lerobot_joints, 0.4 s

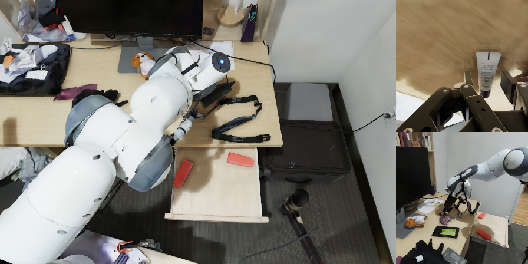R joints -28 68 20 -68 15 142 -87, 772 -128 24, 27 38 -88, -81 58 1, 40. Camera 136 -326 928, 43 11 -89, 25 -97 0
{"j1.pos": -28.4, "j2.pos": 68.5, "j3.pos": 20.0, "j4.pos": -67.8, "j5.pos": 14.9, "j6.pos": 142.1, "j7.pos": -86.7, "grip.pos": 46}

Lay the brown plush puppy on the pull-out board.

{"j1.pos": -30.0, "j2.pos": 62.2, "j3.pos": 20.8, "j4.pos": -74.5, "j5.pos": 15.1, "j6.pos": 142.8, "j7.pos": -86.2, "grip.pos": 91}
